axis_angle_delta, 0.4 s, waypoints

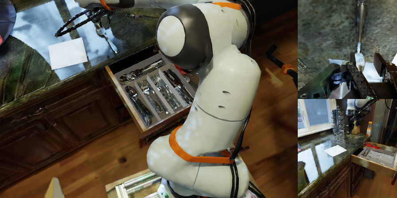R 681 71 115, 9 1 -100, -22 98 -1, 36. Camera -40 150 780, 42 -17 -89, -36 -93 1

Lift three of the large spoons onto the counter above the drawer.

position: -0.5 0.1 0.5; rotation: 0.75 -0.13 0.65 1.7
